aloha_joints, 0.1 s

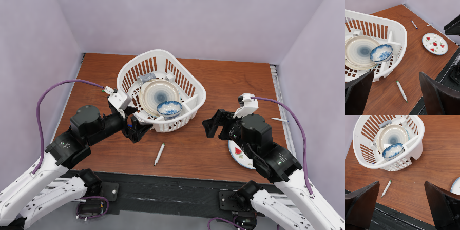R joints 39 42 50 -32 13 31, 217 -151 274, 82 40 -41, 23 -89 -40, 87. L joints -38 41 45 -16 7 -7, 209 107 293, 68 -70 -21, -69 -71 15, 87. Camera -122 -12 906, 49 2 -87, 7 -100 1
[-0.664, 0.711, 0.783, -0.277, 0.130, -0.117, 1.00, 0.677, 0.737, 0.873, -0.561, 0.218, 0.541, 1.00]

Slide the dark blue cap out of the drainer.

[-0.658, 0.700, 0.770, -0.289, 0.109, -0.161, 1.00, 0.677, 0.737, 0.873, -0.561, 0.218, 0.541, 1.00]
